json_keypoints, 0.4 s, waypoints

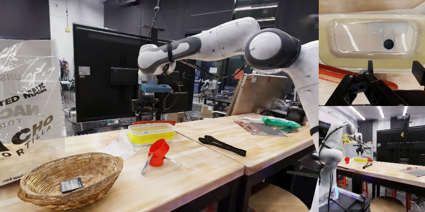R 677 159 111, 1 -1 -100, 10 99 -1, 66. Camera -22 603 334, 79 -59 -18, -59 -80 6
{"arm": {"points": [676.3, 159.6, 231.5, 672.8, 116.0, 111.7, 681.5, 201.4, 111.2]}}

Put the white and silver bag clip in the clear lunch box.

{"arm": {"points": [674.1, 162.9, 266.7, 667.8, 109.2, 146.6, 678.8, 216.9, 146.8]}}
